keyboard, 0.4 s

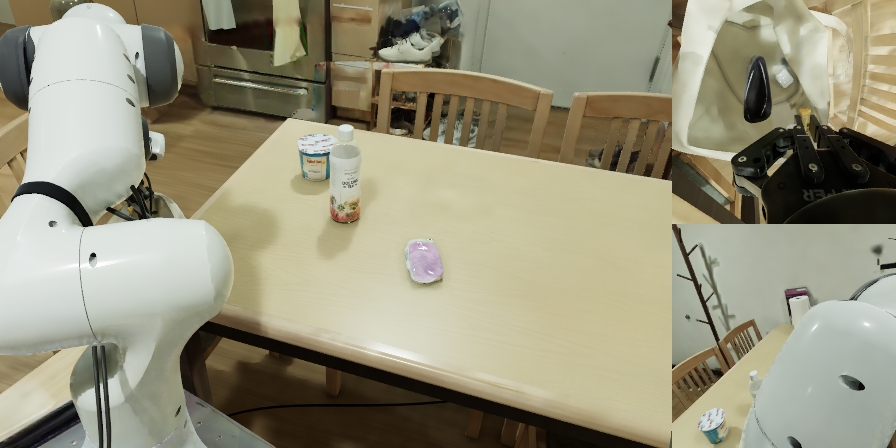R -468 772 1151, -11 96 26, -79 -24 57, 15. Camera 732, 0 58 81, 100 0 0

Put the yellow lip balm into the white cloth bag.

> x15
